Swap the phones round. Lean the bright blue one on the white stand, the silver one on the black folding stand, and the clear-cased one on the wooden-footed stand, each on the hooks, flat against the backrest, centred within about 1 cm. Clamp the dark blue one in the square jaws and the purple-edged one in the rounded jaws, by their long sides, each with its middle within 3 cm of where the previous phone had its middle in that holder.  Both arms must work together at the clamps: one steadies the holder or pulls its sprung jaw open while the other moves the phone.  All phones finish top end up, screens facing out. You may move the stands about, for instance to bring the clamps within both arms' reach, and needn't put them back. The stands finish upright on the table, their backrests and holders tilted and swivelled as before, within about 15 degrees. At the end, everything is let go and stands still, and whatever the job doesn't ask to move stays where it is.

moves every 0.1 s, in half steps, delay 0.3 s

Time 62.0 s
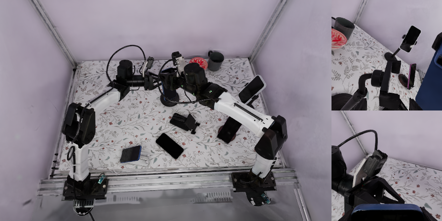C562 R500663389436534569577525559071 L500684394597517517523445420051

L512506495
L512506495
L512506495
L510506495
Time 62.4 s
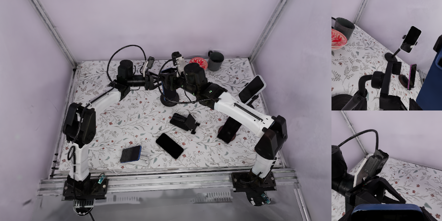C562 R500663389436534569577525559071 L501684394597517517523445420051

L508506497
L502504500
hold
hold
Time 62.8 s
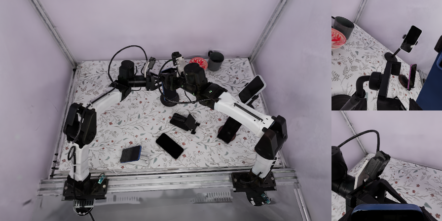C562 R500663389436535569577525559071 L502684393597517517524444420051

hold
hold
L498500500500500500460
L498500500500500500460
